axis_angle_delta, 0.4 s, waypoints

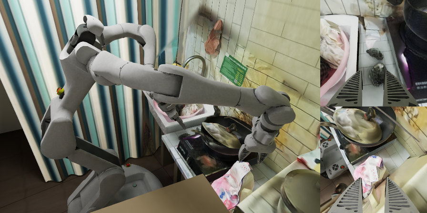R 500 -536 306, 13 23 -97, 87 -50 0, 65. L 475 -8 108, 53 -5 -84, -10 -99 0, 61. Base. Camera -94 -1000 1021, 32 76 -56, 92 -38 0

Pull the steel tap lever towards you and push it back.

right position: 0.0 0.0 0.0; rotation: 0.88 -0.36 0.30 0.1; gripper: 6.6
left position: 1.7 3.0 4.3; rotation: -0.02 -0.42 0.91 5.7; gripper: 6.3
base: 0.0 0.0 0.0
